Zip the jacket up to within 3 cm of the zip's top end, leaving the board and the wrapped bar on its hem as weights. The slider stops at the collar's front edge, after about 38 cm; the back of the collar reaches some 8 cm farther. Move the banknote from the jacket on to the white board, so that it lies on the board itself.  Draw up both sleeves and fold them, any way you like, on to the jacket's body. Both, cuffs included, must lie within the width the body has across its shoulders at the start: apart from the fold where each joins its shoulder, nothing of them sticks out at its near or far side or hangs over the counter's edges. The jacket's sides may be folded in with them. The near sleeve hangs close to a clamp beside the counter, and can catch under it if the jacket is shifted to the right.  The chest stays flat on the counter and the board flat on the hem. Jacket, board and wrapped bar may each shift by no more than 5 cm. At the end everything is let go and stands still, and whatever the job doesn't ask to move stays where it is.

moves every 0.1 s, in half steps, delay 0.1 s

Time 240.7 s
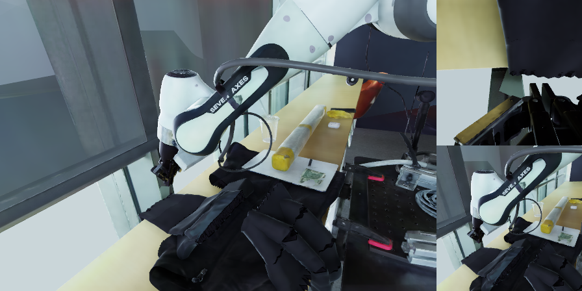C524 R452591389471594518444498417002e574487341

R500500500500500500500
R500500500
R498512501
R496500498
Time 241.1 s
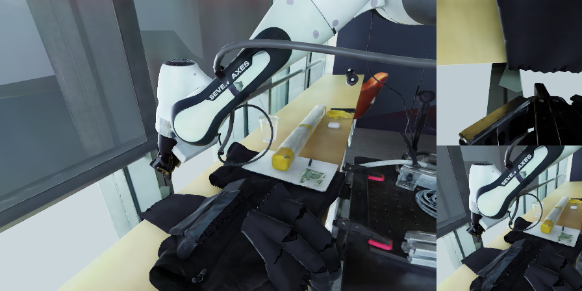C524 R453589389472594517444498417000e575484340

R492484496
R492478496
R495478496
R497480495
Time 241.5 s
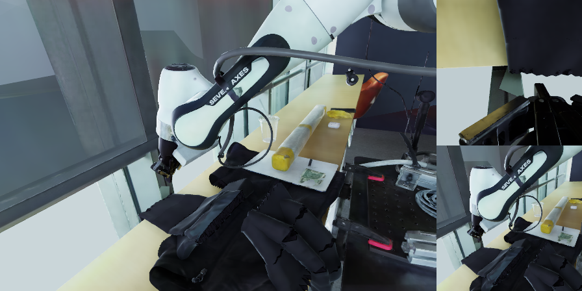C524 R452590389472594517444498417000e574486340

R497482495
R499486496
R502488496
R505492497
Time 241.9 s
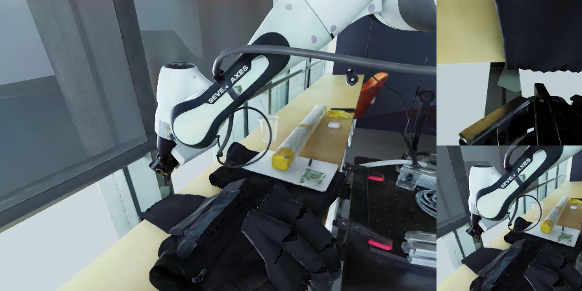C524 R451589389471594517444498417000e574486340

R508496497
R509500499
R511502498
R509502499
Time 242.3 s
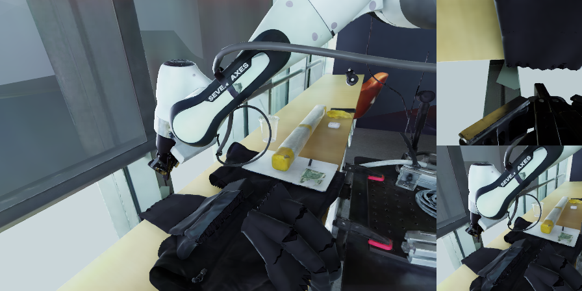C524 R451588389470594518444498417000e574485340

R506500498
hold
hold
hold
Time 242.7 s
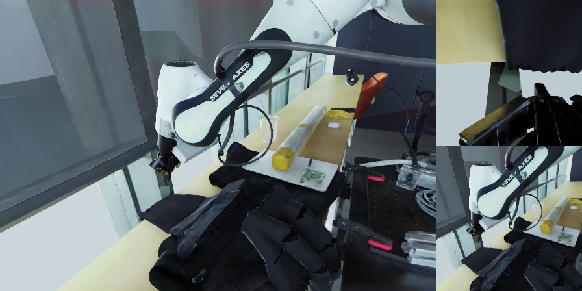C524 R452588388471594517444498417000e575484340

hold
hold
hold
R501514497499500498514
R506526494498500497514
